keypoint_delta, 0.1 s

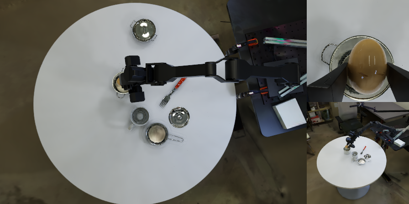R -116 1366 136, -61 79 -5, -13 -4 99, 42. Camera 1468, 0 100 4, 100 0 0

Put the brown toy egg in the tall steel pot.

R494524501495496501498500492
